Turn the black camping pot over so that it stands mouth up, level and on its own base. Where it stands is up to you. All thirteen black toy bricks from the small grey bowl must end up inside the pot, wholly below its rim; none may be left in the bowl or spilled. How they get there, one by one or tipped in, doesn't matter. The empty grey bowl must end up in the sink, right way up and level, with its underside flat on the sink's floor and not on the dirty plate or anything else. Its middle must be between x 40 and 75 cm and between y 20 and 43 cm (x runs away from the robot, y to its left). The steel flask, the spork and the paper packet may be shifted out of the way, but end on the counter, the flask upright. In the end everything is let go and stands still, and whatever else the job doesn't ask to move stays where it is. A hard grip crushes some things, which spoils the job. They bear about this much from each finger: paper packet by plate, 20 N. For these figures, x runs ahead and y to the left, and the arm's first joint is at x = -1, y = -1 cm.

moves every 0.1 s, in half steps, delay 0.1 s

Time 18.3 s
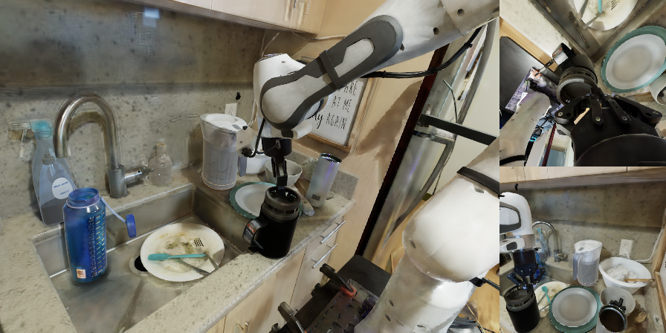C525 R535593410525597501497500600011e592472333

R506502500499500498526
R499494503500500500517
R492486507503500503508
R490482509
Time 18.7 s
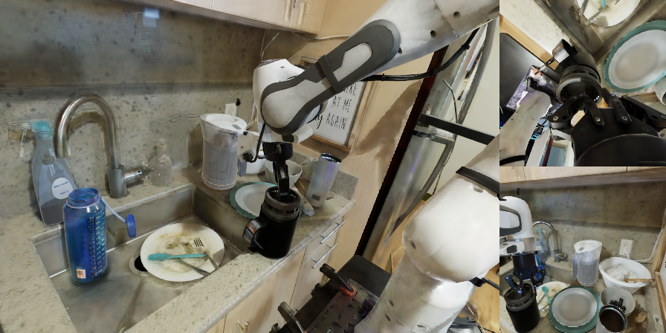C525 R537595409527596499497501600038e592472334

R492482507
R494484506
R499488503
R500494500
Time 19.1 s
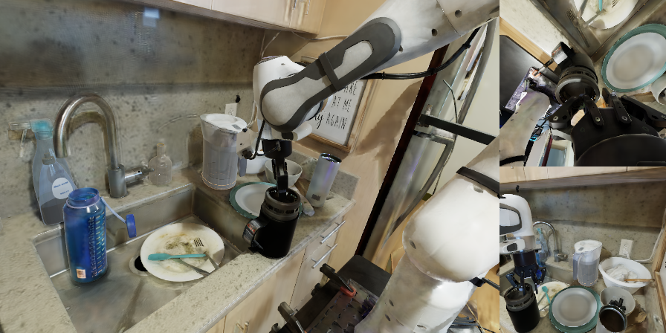C525 R536593410526597501497500600038e592472334

R501498497
R503500497
R496472499497498497500
R488444502496496495500
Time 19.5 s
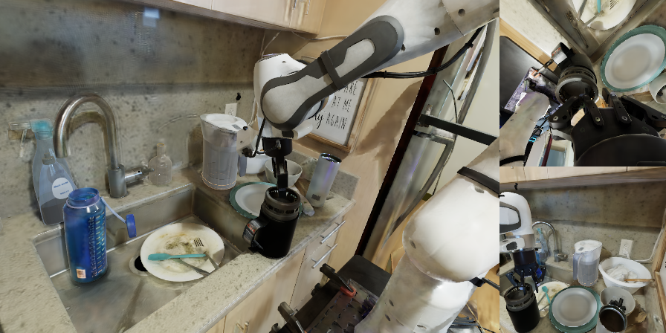C525 R535592410525597501497499600038e593472333

R475408499491490490500
R461384495485482486500
R457406482478474477500
R455440470473468473500
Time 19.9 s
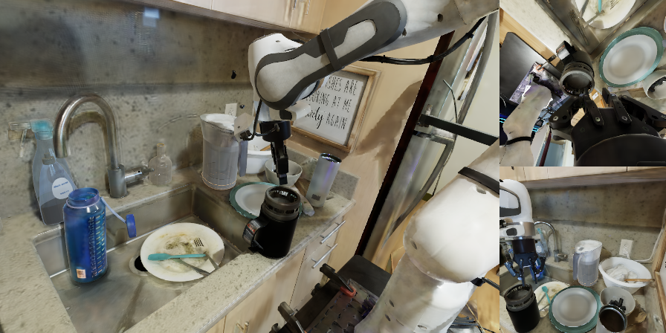C525 R533580411530595500493502600038e593472333

R457482463467464468540
R460510464466462464540
R461526470465460463540
R465530473465460463539
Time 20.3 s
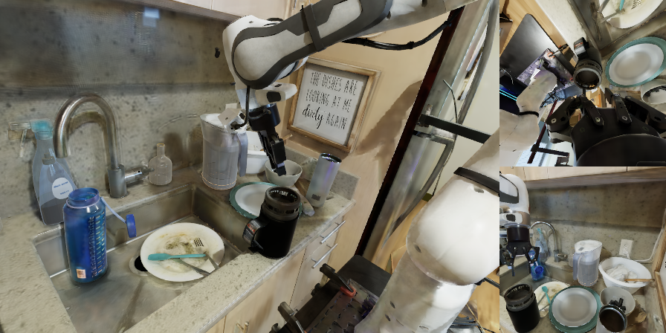C525 R529574404544590495478516596053e588473337

R465530473465460463531
R465530475465460463521
R463528476465460463512
R463530476465460463500
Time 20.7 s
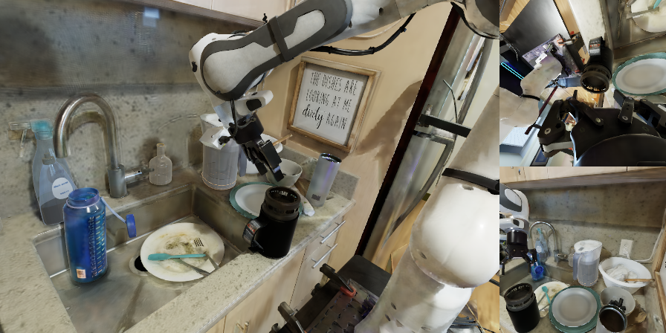C525 R526577398560580493465534587087e577475345

R463530476466462464500
R464532478466462464500
R464534478465462463500
R464534480465462463500
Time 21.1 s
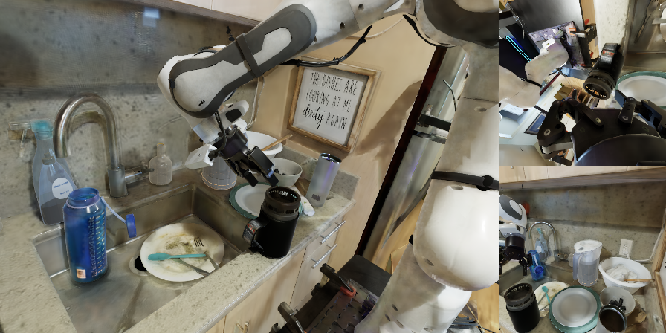C525 R523581393574567495458552574088e566479352

R462538480465462463500
R463542482465462463500
R464546484465462463500
R464548484465462463500
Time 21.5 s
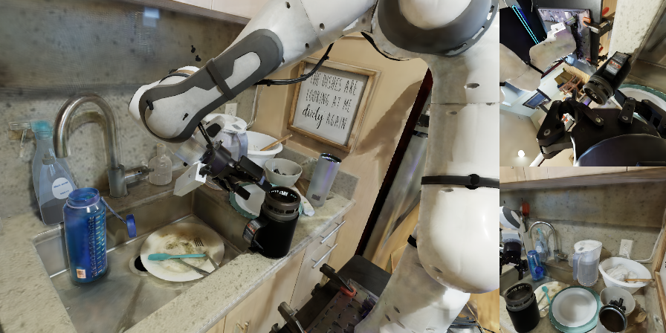C525 R520585390585553501456569558088e555485357

R464550486465462463500
R467550487465462463500
R467552489465462463500
R469556489465464463500
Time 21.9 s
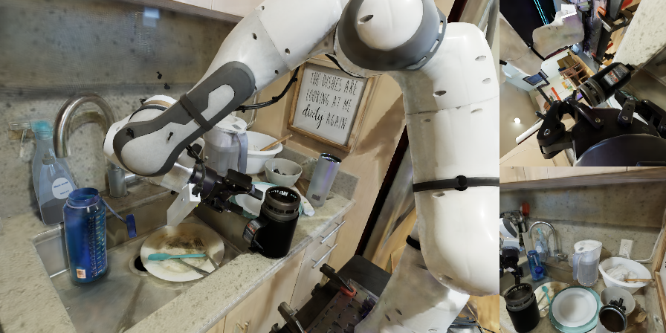C525 R517591387591539512460583539088e544494360

R472558490465464463500
R474562489465464463500
R479548494472474471500
R481544493475476472500
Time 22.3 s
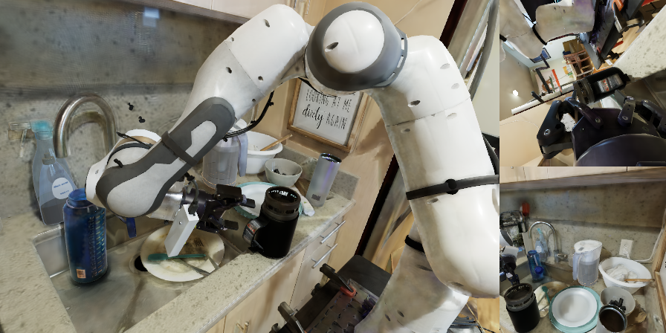C525 R514598385593526525469593521088e535502361

R482538495475478474500
R480536496476480476500
R484528495481486481500
R484526495482488483500
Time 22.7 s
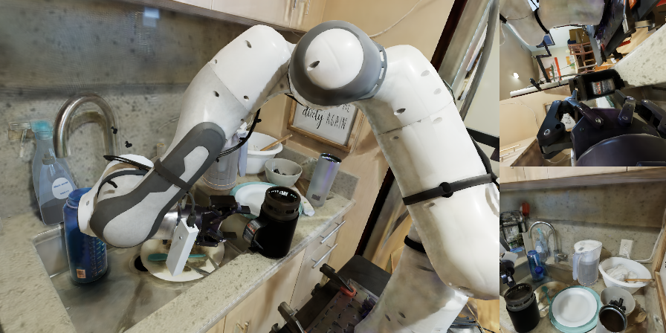C525 R513603385593518533478597509088e530508360

R486526494485488484500
R486526496483488484500
R486528494485486484500
R486530494485486484500
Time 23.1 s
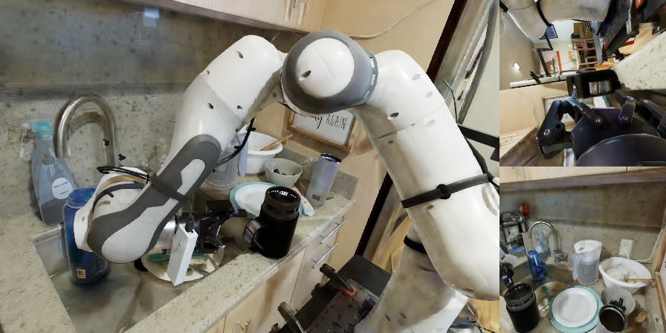C525 R512605384592514537483599503088e528511360

R487528493485488484500
R489522493488492487500
R490516495491496490500
R491512497492498494500
